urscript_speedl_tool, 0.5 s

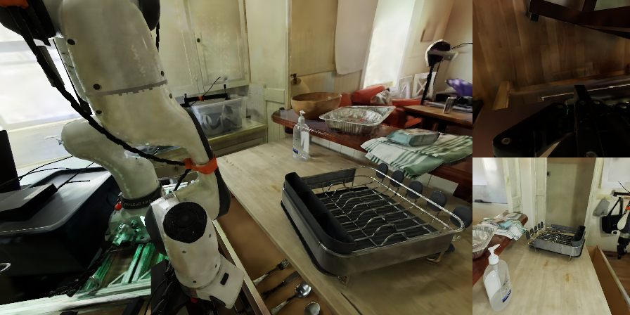R -126 552 282, -7 99 13, -32 -14 94, 0. Camera 514, -5 43 90, 99 11 0

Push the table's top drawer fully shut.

speedl(in_tool([-0.026, 0.027, 0.106, -0.50, -0.05, 0.40]), a=5)
rq_move(255)
